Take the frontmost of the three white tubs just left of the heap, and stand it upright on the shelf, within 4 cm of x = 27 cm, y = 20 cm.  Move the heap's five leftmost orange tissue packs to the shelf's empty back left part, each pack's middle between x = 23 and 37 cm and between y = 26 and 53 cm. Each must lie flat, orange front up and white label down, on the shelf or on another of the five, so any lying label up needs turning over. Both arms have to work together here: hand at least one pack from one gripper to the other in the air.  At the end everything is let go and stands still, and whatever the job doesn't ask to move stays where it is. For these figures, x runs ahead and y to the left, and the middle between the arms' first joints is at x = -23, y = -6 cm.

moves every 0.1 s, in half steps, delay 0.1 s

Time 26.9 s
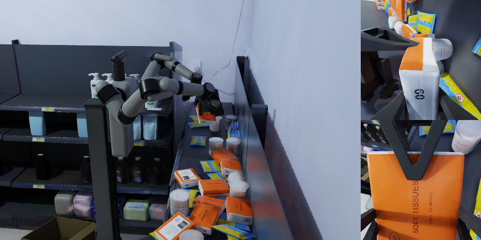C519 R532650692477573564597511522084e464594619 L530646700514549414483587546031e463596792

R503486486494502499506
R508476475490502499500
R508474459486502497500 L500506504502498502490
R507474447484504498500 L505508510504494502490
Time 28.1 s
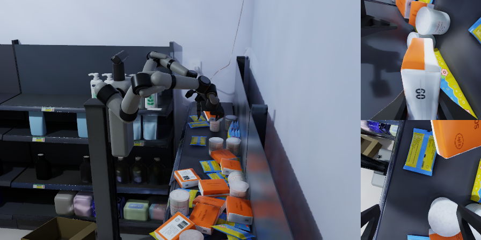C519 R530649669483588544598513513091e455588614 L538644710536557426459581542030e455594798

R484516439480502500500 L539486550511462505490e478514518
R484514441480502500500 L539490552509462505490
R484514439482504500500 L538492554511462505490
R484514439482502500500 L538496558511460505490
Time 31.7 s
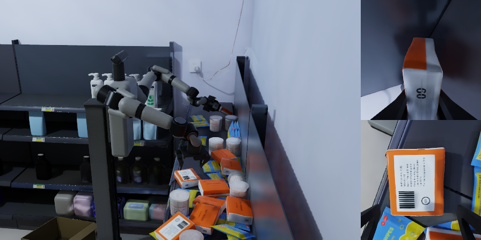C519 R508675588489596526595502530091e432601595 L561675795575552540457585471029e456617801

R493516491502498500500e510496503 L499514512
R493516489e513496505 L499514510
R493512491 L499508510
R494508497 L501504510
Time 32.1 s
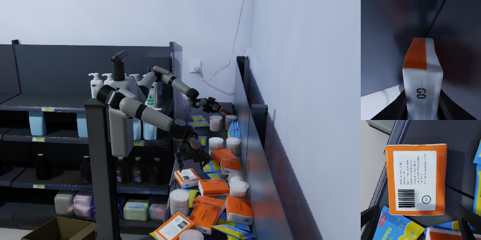C519 R508676587490596526595501531091e433601595 L561678795575552540457585471029e457618800

R494504497 L501500510
R496502498 L499500510
R496504496 L499500510
R496504496 L499500510
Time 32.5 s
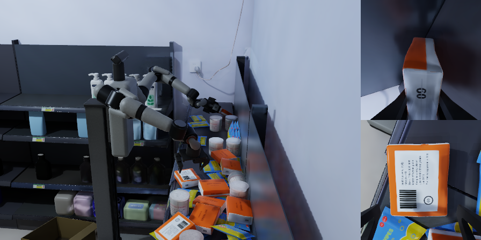C519 R507677587490596526595502531091e433601595 L561678795575552541457585471029e457618800

R496502498 L499500508
L499502506
L498502504
L498502504
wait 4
R502510498500496500500
R504520496
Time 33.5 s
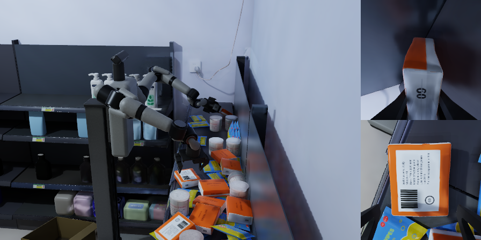C519 R507677586489596526595502532091e433601595 L562677796575552541457586471029e457618800

R500530500
R497530506
R497528510
R499528508
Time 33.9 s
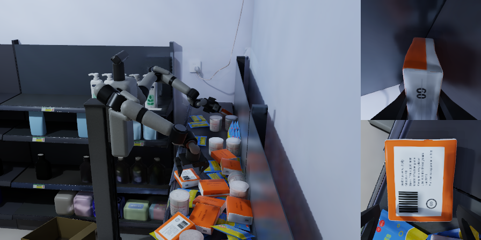C519 R507682586489596526595502532091e434604595 L562677796575552541457586471029e457618800

R497530510 L500502500500498500526
R497532510 L502504500500498500526
R497530510 L500508498500500500540
R497530510 L502508496498500498540
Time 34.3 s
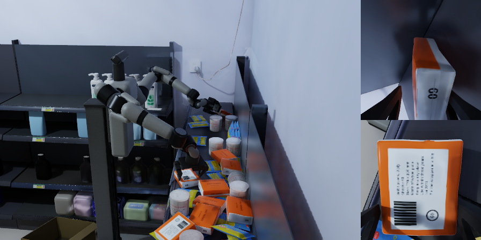C519 R506687588490596526595501533091e435606594 L561678797574552542457586470054e457618800

R499520506 L502508496498500498530
R498510504 L502512496498500500514
R500504502500498500460 L497502490
R502504502500498500460 L493494489
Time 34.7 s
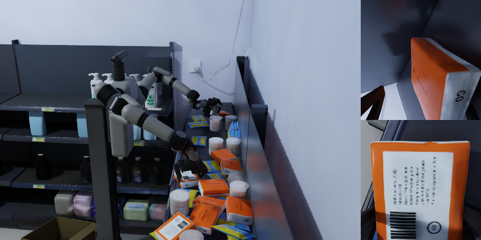C519 R506690588489596526594502533082e435607594 L561680797574552543457585470090e457619800

R502504502500500500460 L482484482
R498504504500500502460 L474478483
R500486500500500500460 L478460482
R500468498 L484446485
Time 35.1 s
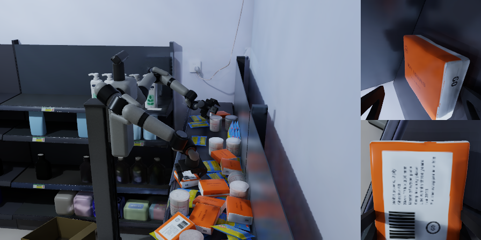C519 R506690589489596526594502534082e435606594 L555679794573553543456584470090e454619802

R502440500 L493436489
R506420499 L495432492
R510416501 L499436494
R510424501 L499444494
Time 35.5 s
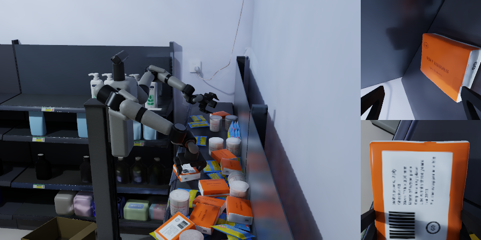C519 R506678588489596525594502534082e432601595 L554667793574552542458585470090e450618804

R504456502 L498472496e486506505
R500482500 L498490498e490510503
R498498502
R496500502 L494514503
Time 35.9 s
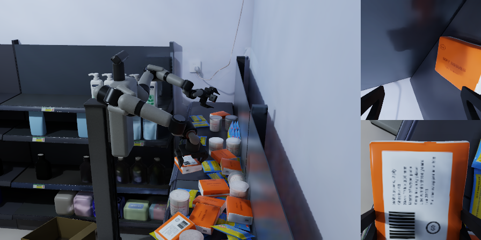C519 R507672588490596525594501534082e431598595 L555661792576550542459586471090e449617804

L498504498
hold
hold
hold
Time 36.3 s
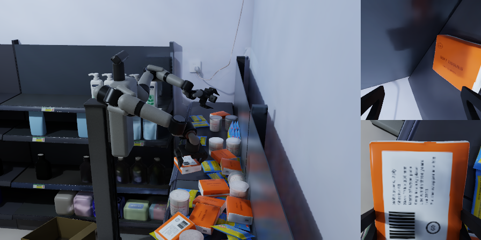C519 R506672588489596525594502534082e431598595 L555662792575551542458586470090e449617804

hold
hold
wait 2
R503500508502502498490 L499498494498500500470
R507496513504502496490 L499496486496502502470
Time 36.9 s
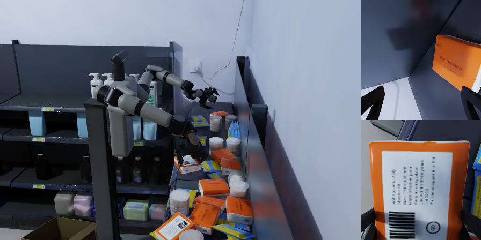C519 R506672589489596525594502534082e431598595 L554662792575551542458586470084e449617804

R515492529509504491490 L497490472490502505482
R524486540513506485490 L498482456487502507500
R530482555516506480490 L500472442483502508500
R534478559518508478490 L501468434481502510500
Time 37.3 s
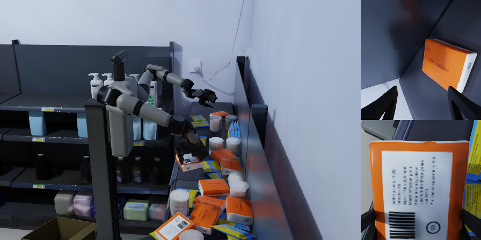C519 R509671596497594534595492530082e429597595 L552662785571561536452579461059e450615803

R535476563518508478490 L499468436479502510500
R535476563518508478490 L499468436479502510500
R537476565518506476490 L497470434479502510500
R537476563518508476490 L497468434479502510500
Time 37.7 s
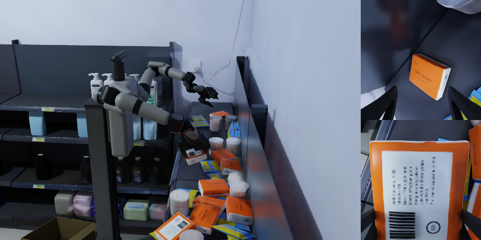C519 R516667609512588545594475523082e427595595 L551657772566571524446567450059e454610800

R535478563520508478490 L497470434477502508500
R534478561520506478490 L497470434477500508500
R536478561520506478490 L495470432477502508500
R535480563518508478490 L497468434479502506500
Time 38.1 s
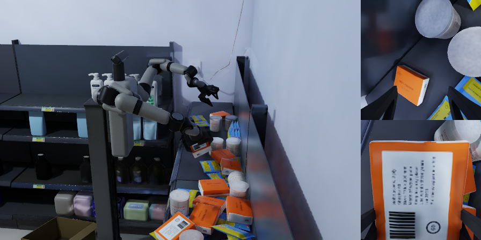C519 R521664620525580554591461515082e426596594 L550653760560579513441555440059e457606798

R535480563520508478490 L495468434477502506500
R537476563520506478490 L497466432474504505500
R538478558518506478490 L497466432474504503500
R534484561520506478490 L497466434474504503500
